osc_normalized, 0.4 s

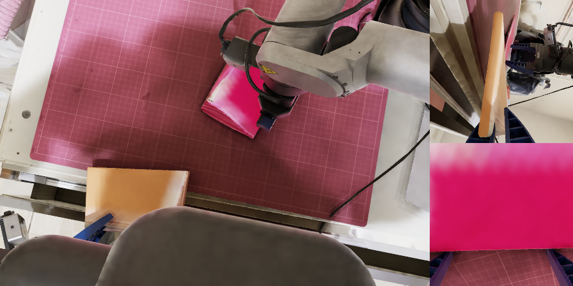R 356 -106 15, -2 -8 -100, 95 -31 1, 95. L 86 142 49, 79 -59 -20, 27 3 96, 9. Camera 141 5 840, 14 -1 -99, 19 -98 4

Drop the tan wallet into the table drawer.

[0.000, 0.000, 0.000, 0.000, 0.000, 0.000, -0.88, -0.083, -0.078, 0.093, -0.133, 0.662, -0.166, 1.00]
